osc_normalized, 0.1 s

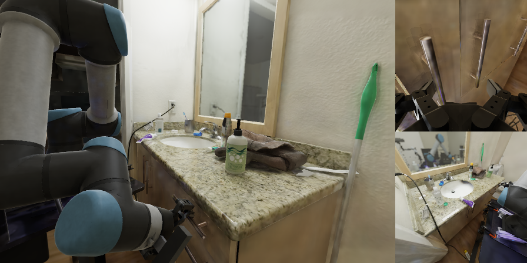R 577 100 -111, -14 78 -61, -25 -62 -74, 85. Camera 846 -189 217, -61 78 -15, 79 62 4

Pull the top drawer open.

[-0.006, -0.017, 0.006, -0.053, 0.025, 0.004, -1.00]
